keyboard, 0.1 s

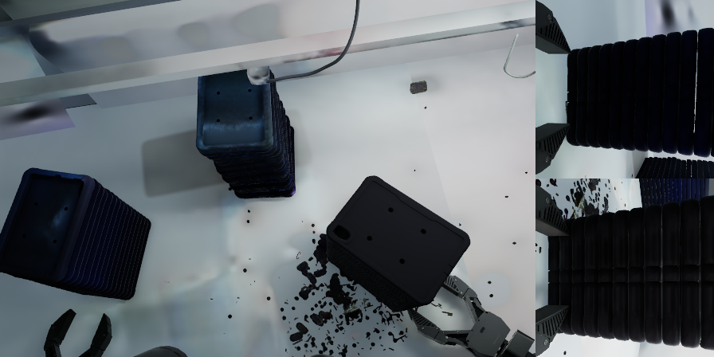R 221 933 111, -74 25 63, 65 1 76, 82. L -529 933 73, 12 31 94, 99 0 -13, 81. Camera 960, -11 92 39, 99 12 0

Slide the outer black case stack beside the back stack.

R> a7 r2 s3 e2 x1 L> x1
